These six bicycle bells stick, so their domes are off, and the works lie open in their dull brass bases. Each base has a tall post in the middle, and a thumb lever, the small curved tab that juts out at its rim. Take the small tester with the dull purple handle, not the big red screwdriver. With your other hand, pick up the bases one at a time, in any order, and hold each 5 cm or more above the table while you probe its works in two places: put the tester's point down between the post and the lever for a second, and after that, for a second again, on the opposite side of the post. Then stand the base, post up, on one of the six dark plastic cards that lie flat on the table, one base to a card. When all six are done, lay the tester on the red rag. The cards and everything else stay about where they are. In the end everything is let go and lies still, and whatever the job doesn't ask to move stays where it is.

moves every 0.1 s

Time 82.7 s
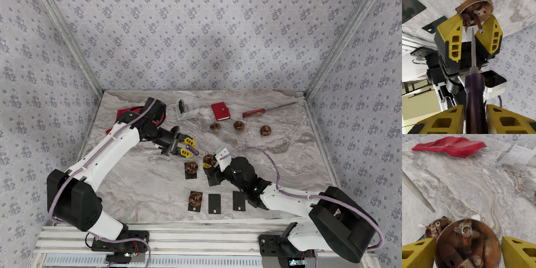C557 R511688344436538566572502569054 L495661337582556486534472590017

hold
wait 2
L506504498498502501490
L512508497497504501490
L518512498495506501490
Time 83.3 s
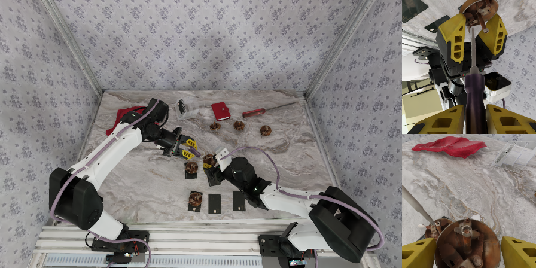C557 R511688344436538566572502569054 L497663336581556483537474589017

L519512501496506501490
L514505503498504501490
L510503504498503500490
L508502505
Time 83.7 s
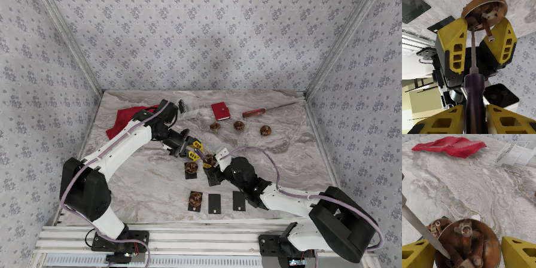C557 R511688344436538566572502569054 L501666336579557478541478589017

L506505505498501500490
L505505503
L505503504498501500490
L505503504
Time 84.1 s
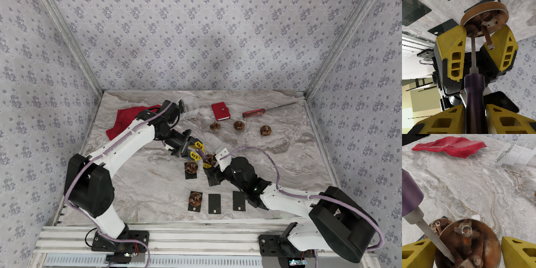C557 R511688344436538566572502569054 L502669338578557476542480589017

L505502504498501500490
L505503503
L505504504498501501490
L504503503
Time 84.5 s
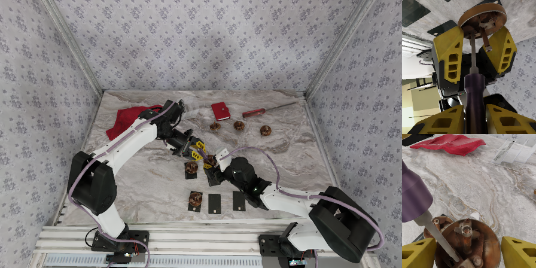C557 R511689344437540567573501569054 L504670338578557475543481589017

R498497500 L503502502
R498497500 L501502501
R498496500
R498497500
R498497500
R498497500
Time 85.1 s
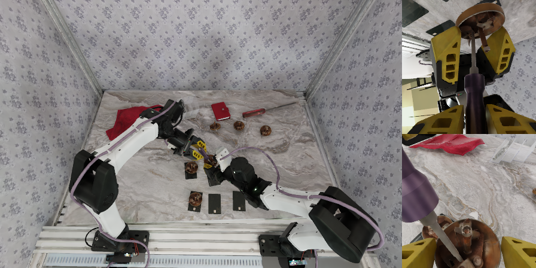C557 R511689344437540567573501568054 L504670339578557474543481588017

R498497500
R498496500
R498497500
R498497500
R498497500
R498497500
R498497500
R498497500
R498497500
R498497501
R498497501
R498497501
R498497501
R498497501
R498497501
R498497501
R498497501
R499497501
R499497501 L499499500
R499497501 L499498500
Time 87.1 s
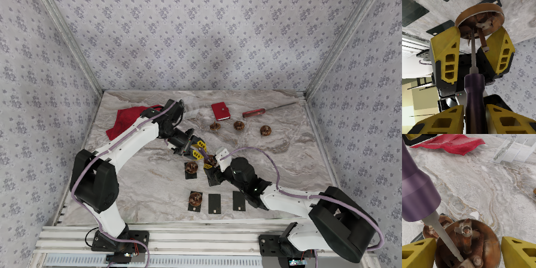C557 R511690344437540566573501569054 L504670339578557474543482588017

R499497501 L499498500
R499498501
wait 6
L497494498502499499490
L496488496503499498490
L493480494506499497490
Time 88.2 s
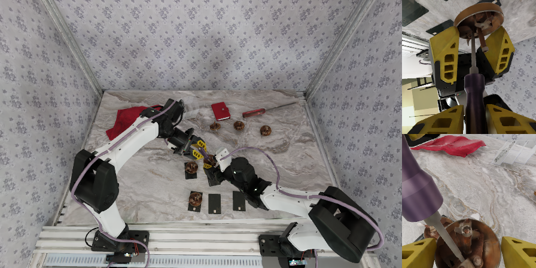C557 R511689344436538567572501569054 L504669339578557474543481588017

L491472492508498495490
R501502500 L487473492507497495490
R504508499497501497490 L485477493506496496490
R506515498495502495490 L484482496504496497490
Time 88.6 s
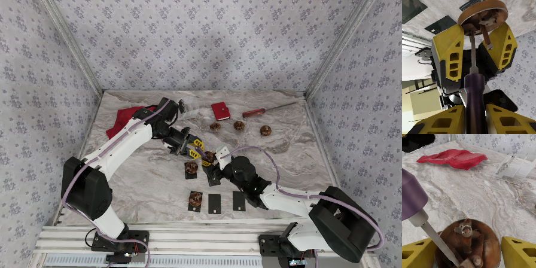C557 R509684345433532567571502570054 L501665338579557479541476588017

R507517497495502494490 L488486496503497497490
R507517497495502494490 L489487495502497497490
R507516497495502495490 L489487494503497497490
R506514497496501495490 L488485495503497497490
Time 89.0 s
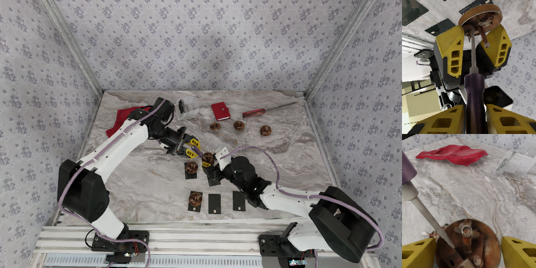C557 R509686344434535566571502570054 L498664338580557481538476589017

R505511498497501496490 L488484496503497496490
R504508499498501498490 L490485495503497496490
R503504500 L493487494502498497490
R503502500 L496487493502499497490
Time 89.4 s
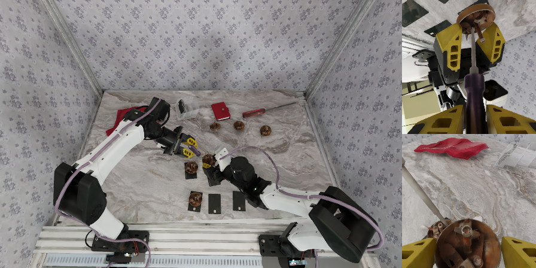C557 R510688344435538566571502570054 L496664339580557484536475590017

R503502500 L497487494502500497490
R503502500 L497487494502500497490
R502502500 L497487494503500497490
R502501500 L498488495502500497490
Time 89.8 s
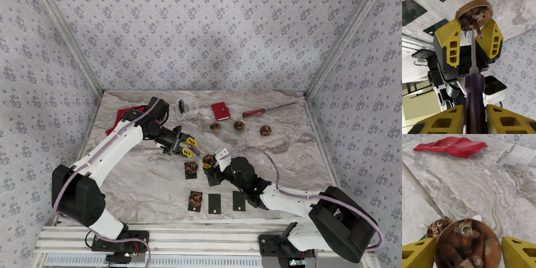C557 R510688344435538566572502570054 L496662338581557485536474590017

L498492496501500497490
L500497497
L500501498
L501500498
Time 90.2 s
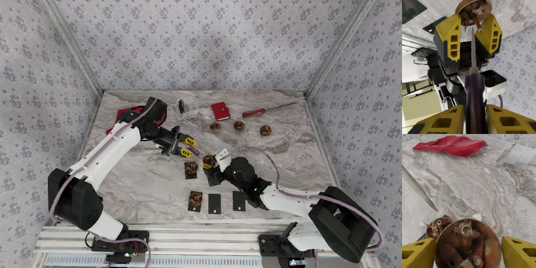C557 R510689344435539566572502570054 L495661337582556486535472589017

L501499499
hold
hold
hold
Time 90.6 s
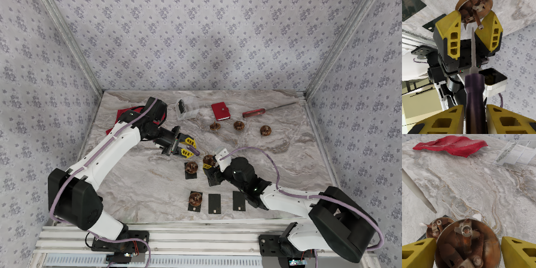C557 R510689344435539566572502570054 L495660337582555485535472589017

hold
L501505505498499501490
L502510509497499502490
L505516513495499503490
L507520515494500503490
L507516514496500503490
L507511512498500502490
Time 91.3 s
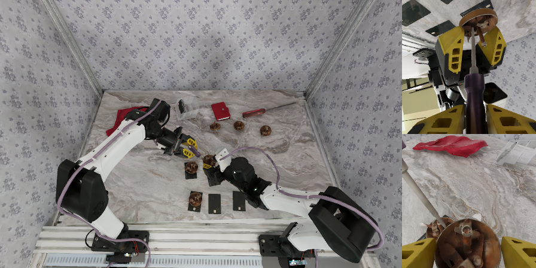C557 R510689344435539566572502570054 L496666339581556482536479591017

L508506511499500501490
L509507511
L508507511499501501490
L508507511499501501490
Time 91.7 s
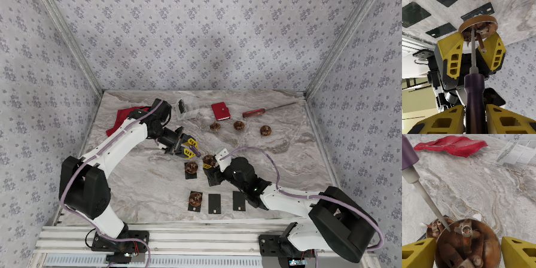C557 R510689344435539566572502570054 L497668340580556481536481592017

L508507511
L508508509499501501490
L508508508
L508506508
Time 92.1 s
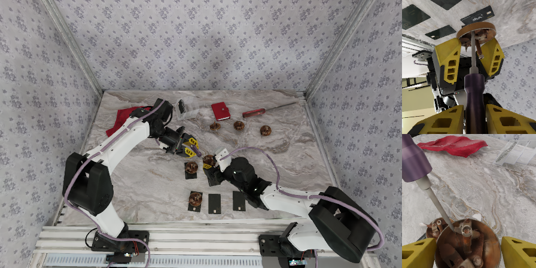C557 R510689344435539566572502570054 L497669341580557480536483592017

L507504507
L507503507
L507503506
L507503506
L507503506
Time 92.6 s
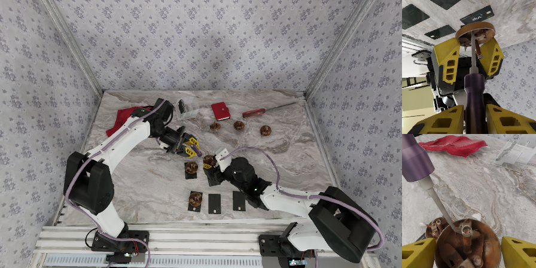C557 R511689344435539566572502569054 L498669342580556479536483592017

L506503505
L504503504
R499498500 L502503503
R499498500 L501503502
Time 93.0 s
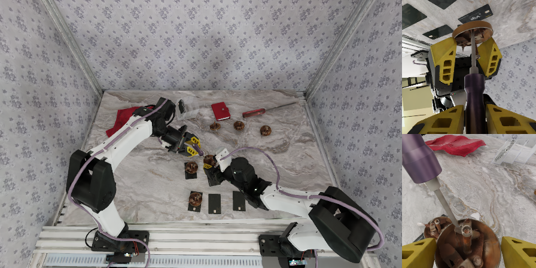C557 R511689344436539566573501569054 L499670343580556479537483591017

R498498500 L500503502
R498498500 L500502502
R498498500 L499502501
R498498500 L499502501
R498498500 L499502501
R498498500 L499502501
R498498500 L499502501
R498498500 L499502501
R498498500 L499502501
R498498500 L499502501
R498498500 L499502501
R498498500 L499502501
R498498500 L499502501
R498498500 L499502501
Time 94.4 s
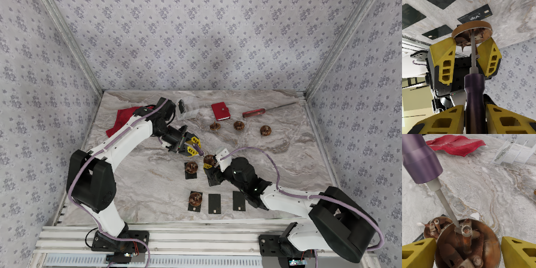C557 R511689344436539566573501569054 L499670343580556479537483591017

R499498500 L499502501
L499501501
L499500500
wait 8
L498494498502500500490
L496488497503499499490
L493476493507499497490
L490464490511499496490
L484457490513497495490
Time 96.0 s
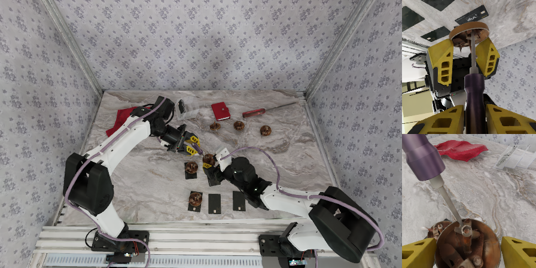C557 R510687344434536566571502570054 L498666343579558483536477591017

R503505501499502498490 L479454492512495493490
R505510500497502496490 L471462502508492493490
R506511500497502496490 L467471510504490494490
R505511500497502496490 L466478513502489495490
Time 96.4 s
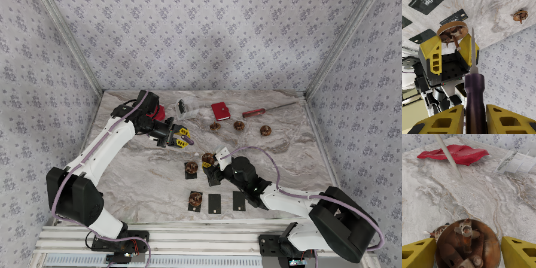C557 R509686344433534566571502571054 L489659348582558498525468591017

R505510500499502497490 L466479513501490495490
R504509500500502499490 L467476512502490495490
R504508500 L476475506502493494490
R505512498503501502490 L489476498502498494490
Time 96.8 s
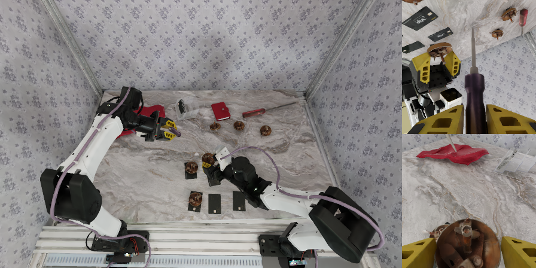C557 R509686344433534566571502570054 L478658355581558510512468594017

R506516496506500505490 L499477491502501494490
R510528491505500504490 L503478488502502494490
R512534486504500503490 L504478488502503494490
R508520489504500504490 L504479488502503494490
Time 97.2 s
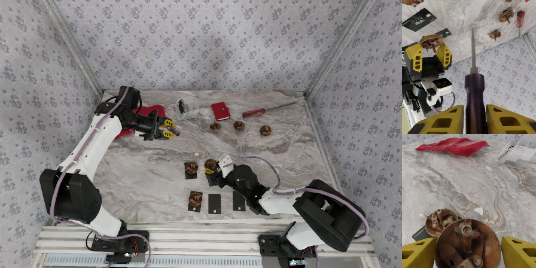C557 R512694342433533566571502571054 L477658356581558510511468594017

R506515492504500503490 L503479488502503494490
R504512494504500503490 L503479488502503495490
R505516493502500501490 L504482490502503495490
R505521492499500498490 L503489494501502496490
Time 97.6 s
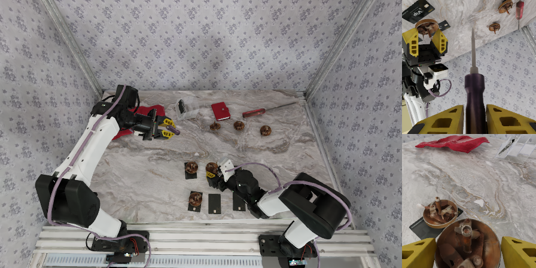C557 R513700340432531567571502571054 L478653353583555510512465593017

R504518494499500498490 L502497497
R503517495498500498490 L501502499
R504519495498501497490 L501503500
R504516495498501497490 L500503501
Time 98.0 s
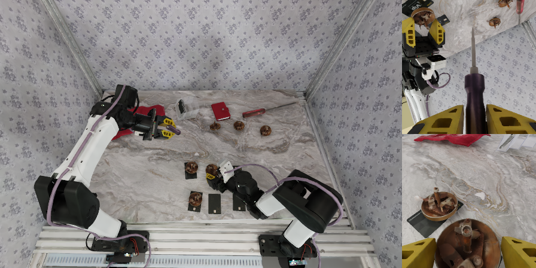C557 R513703340433533566571502571054 L478652353584553510512465593017

R504515495498501497490 L499504501
R504515496498501497490 L499504501
R504517496497501497490 L500504501
R504518496497500497490 L500504500
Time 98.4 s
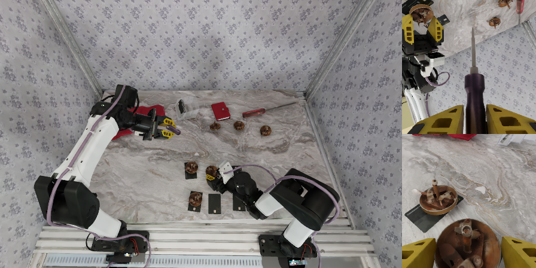C557 R514706339433535566571502571054 L478652353584553510512465593017

R503514496498500497490 L500503500
R503510497 L500503501
R503507497 L500503501
R503507497 L499503501
R503507497 L499503501
R502507497 L500503500
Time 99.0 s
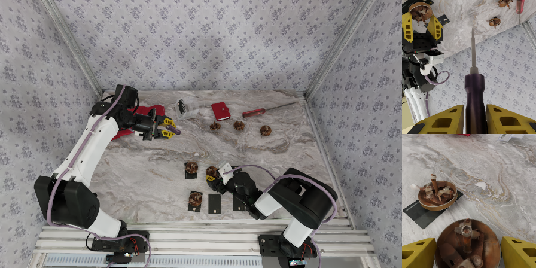C557 R514707339434537565571502571054 L478652353584553510512465593017

R503507497 L500503500
R502506497 L500503501
R502504498
R502502498
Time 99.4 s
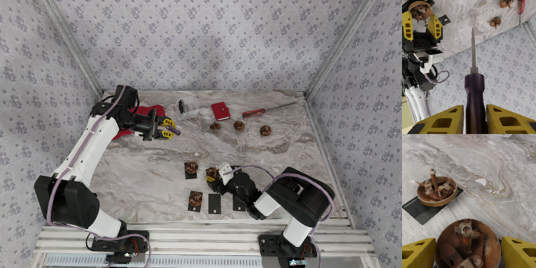C557 R514708339434538565571502571054 L478652352584554509512465593017

R501501499
hold
hold
hold
hold
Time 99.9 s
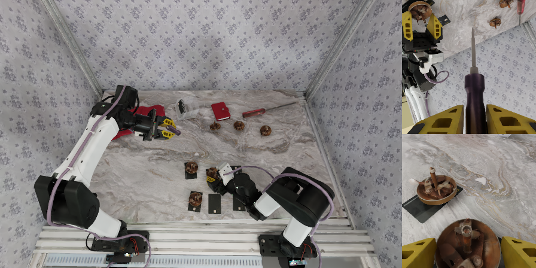C557 R514708338434538565571502570054 L478652352584554509512465593017

R500501500500500500514
R500500500500500500514
R500500500500500500512
R501503499
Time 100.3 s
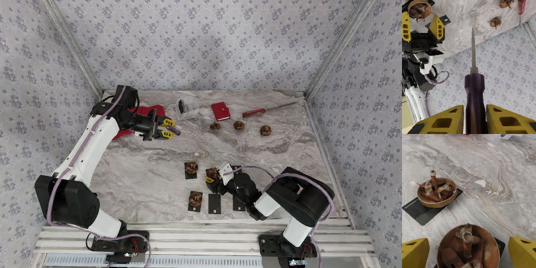C557 R514708339434537566571502570066 L478652353584554509512465593017

R501503499
R501503499
R501500499500500500500
R501496499
R501487499503500503500
R501477500505500505500
R501462505507501507500
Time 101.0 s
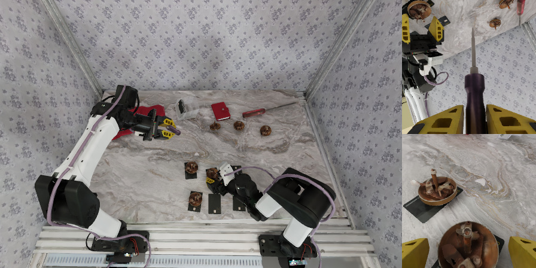C557 R515706338434535566571502570066 L478653353584554509512465593017

R499449511508501508500
R502450524503503504500
R504459534497505499500
R506476543490506494518
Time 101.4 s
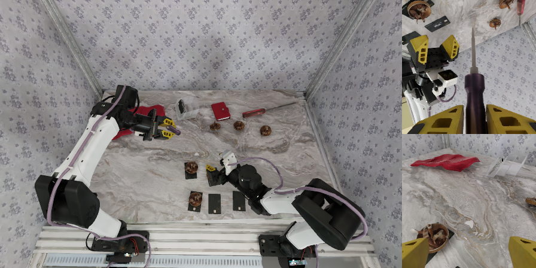C557 R514688347435524572575502566070 L478653353584554509512465593017

R507494541485504490518
R507508537481503488509
R508513536480503487500
R507517536479503487500
